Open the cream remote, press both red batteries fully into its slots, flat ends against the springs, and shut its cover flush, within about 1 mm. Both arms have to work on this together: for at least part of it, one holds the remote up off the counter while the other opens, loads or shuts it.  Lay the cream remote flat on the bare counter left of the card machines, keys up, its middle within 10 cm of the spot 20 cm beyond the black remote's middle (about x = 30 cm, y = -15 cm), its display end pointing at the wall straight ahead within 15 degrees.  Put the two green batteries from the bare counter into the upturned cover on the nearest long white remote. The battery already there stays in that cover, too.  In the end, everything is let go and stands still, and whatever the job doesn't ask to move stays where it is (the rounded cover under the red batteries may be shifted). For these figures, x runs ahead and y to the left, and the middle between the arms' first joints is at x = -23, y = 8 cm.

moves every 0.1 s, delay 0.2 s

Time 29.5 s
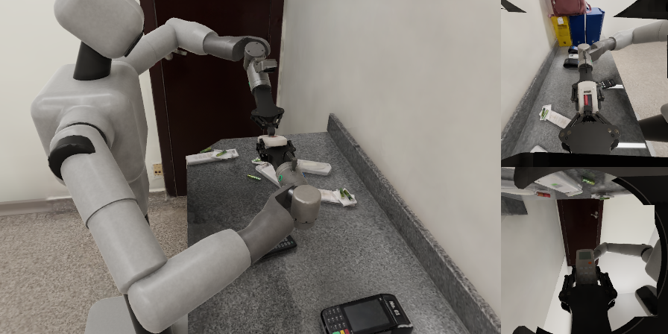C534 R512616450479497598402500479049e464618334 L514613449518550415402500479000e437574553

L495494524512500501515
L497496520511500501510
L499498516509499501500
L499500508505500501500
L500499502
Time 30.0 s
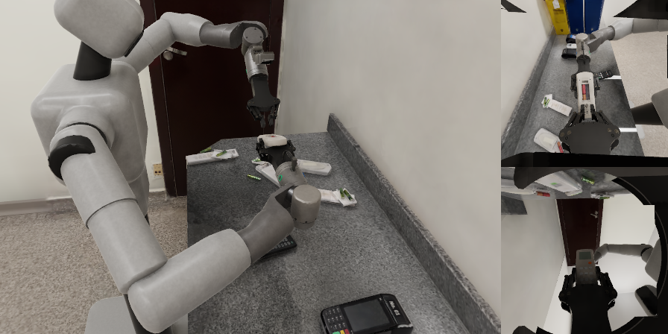C534 R512616450479497598402500479049e464618334 L511611458516562423402500479014e434570554

hold
hold
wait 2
L511506508507500500500
L522511516513499499500
L534518526519498499500
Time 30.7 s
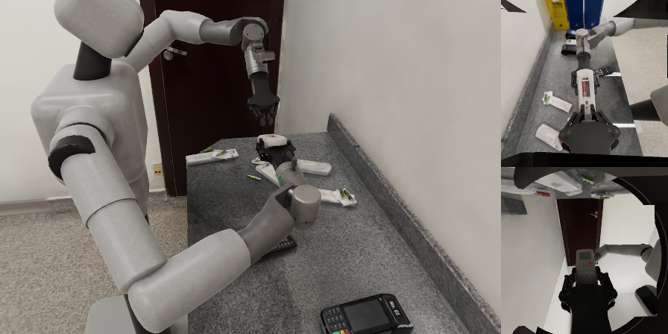C534 R512616450479497598402500479049e464618334 L512612460515566426402500479014e435568553

L541524533523497500500
L536534535521491504500
L528541536517486506500
L519551538513483507500e515513492
L514556537511481508500e514521496
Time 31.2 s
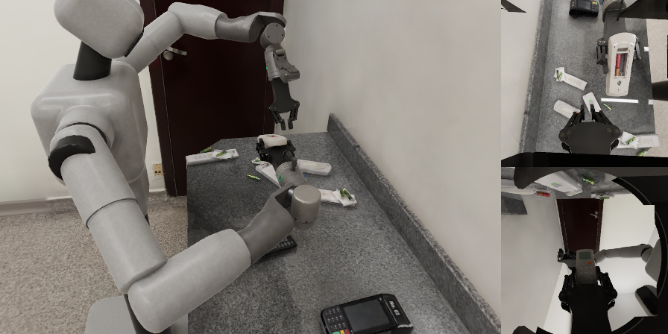C534 R512616450479497598402500479049e464618334 L528624475519587454404506472014e445562543

L509555533508480509500
L508551529507482508500
L504539522505486507500
L502528515504490505500
L502513507502496502500
